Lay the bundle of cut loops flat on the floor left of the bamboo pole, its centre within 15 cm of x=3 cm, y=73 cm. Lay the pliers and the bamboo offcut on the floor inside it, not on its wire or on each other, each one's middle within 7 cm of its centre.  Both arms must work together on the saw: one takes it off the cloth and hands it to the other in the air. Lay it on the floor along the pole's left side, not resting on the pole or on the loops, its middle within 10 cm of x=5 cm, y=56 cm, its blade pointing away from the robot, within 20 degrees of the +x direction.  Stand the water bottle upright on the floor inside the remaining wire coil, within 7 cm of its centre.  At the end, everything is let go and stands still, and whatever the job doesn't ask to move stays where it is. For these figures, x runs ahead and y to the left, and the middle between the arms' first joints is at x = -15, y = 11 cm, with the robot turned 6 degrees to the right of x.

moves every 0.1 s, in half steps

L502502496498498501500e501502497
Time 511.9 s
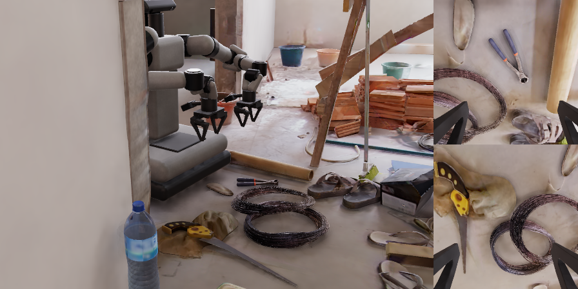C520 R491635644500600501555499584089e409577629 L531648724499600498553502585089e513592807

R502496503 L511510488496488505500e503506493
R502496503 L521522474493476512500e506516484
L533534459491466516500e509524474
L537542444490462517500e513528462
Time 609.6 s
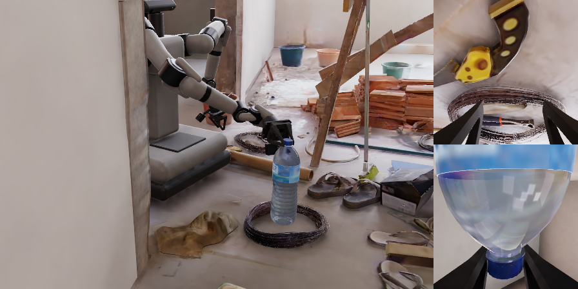C520 R558633619536526410593500537032e461579650 L503687829527596506460506591059e500558814

R504530514497494499490
R502520511
R504516509
R504514509496496501490
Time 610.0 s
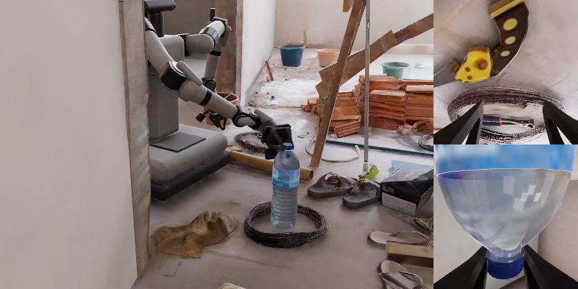C520 R558637619536525410593500538032e462582651 L503687829527596506460506591059e500558814

R504516509
R502518511
R502518511
R503514512
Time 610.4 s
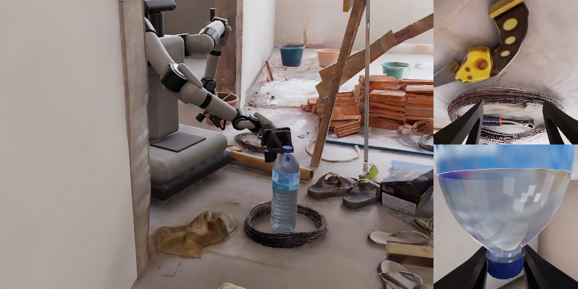C520 R558639619536525410593500537032e462583651 L503687829527596506460506591059e500558814

R505508511
R505504511
R504504509
R504504509
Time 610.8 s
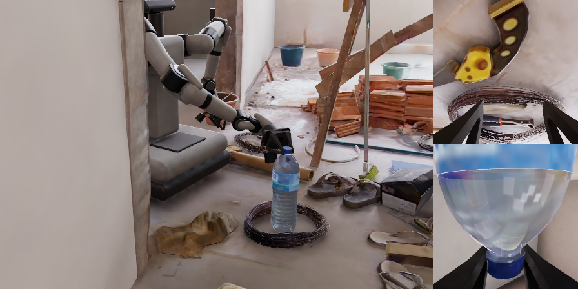C520 R558640619537525410593500538032e462584652 L503687829527596506460506591059e500558814

R504504509
R503502508
R502502506
R501502504
R501502504
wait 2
R499502503499500498533
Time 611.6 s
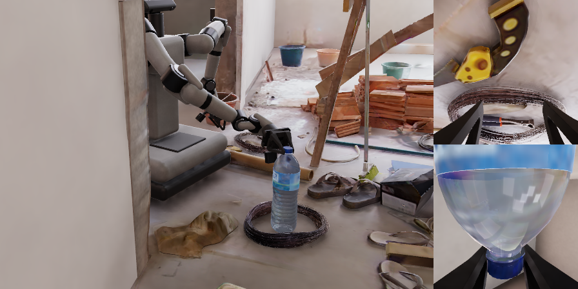C520 R559640620538524411592500539033e462584652 L503687829527596506460506591059e500558814

R499502503499500498533
R500502500500502500530
R494508494501502504509
R493508493
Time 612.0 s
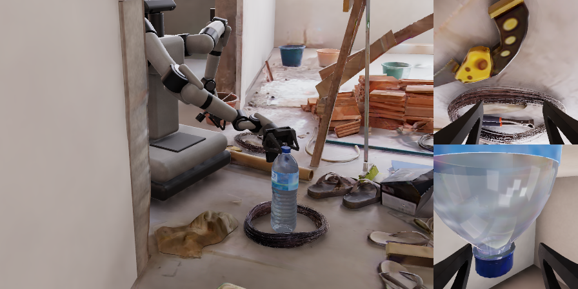C520 R560639621539523411592499540064e463584652 L503687829527596506460506591059e500558814

R494508494
R496506498
R491492511
R485480527
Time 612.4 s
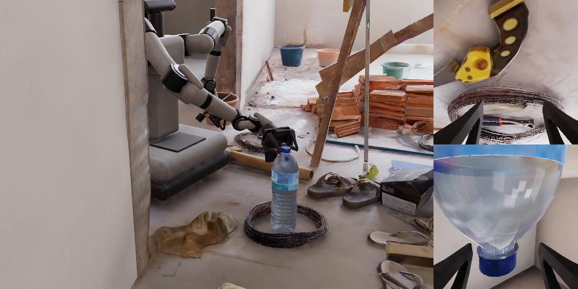C520 R558638622538523410592501539064e462583652 L503687829527596506460506591059e500558814

R479458551
R475444563
R473436564
R471436561
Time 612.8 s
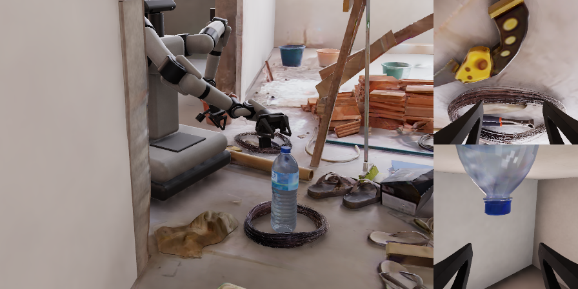C520 R553628634538523411592501540064e461575650 L503687829527596506460506591059e500558814

R475448548e502446506
R481460539e508450512
R492476520
R502488513
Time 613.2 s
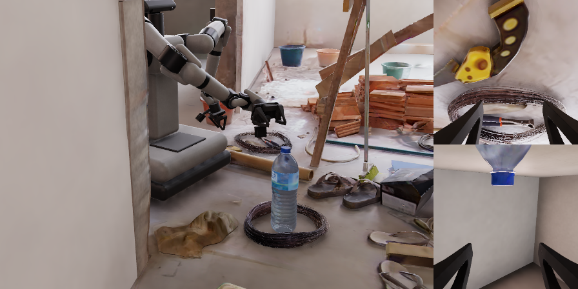C520 R550622640538523410592501539064e461567650 L503687829527596506460506591059e500558814

R500500507
R499502506
R499504506
R499504506
R499502506
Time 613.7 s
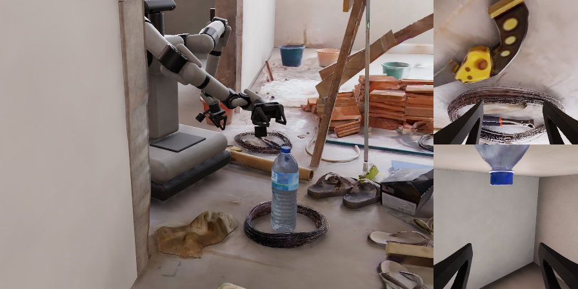C520 R550622640538523410592501539064e461567650 L503687829527596506460506591059e500558814

R501500504
R499502503
hold
hold
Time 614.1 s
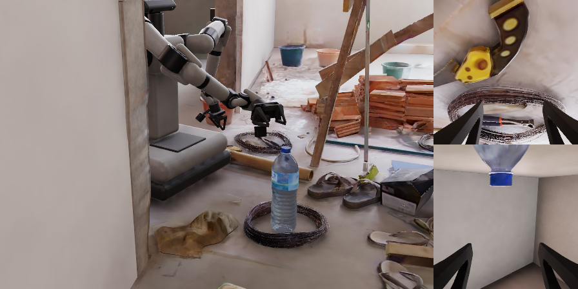C520 R550622640538523410592501539064e461567650 L503687829527596506460506591059e500558814

hold
hold
hold
hold
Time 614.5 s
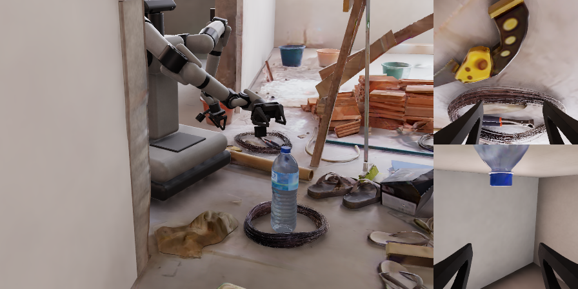C520 R550622640538523410592501539064e461567650 L503687829527596506460506591059e500558814

hold
hold
hold
hold
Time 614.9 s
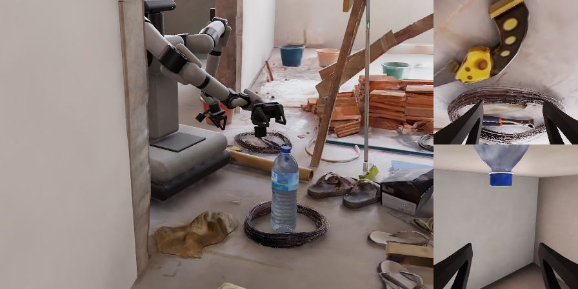C520 R550622640538523410592500539064e461567650 L503687829527596506460506591059e500558814

hold
hold
hold
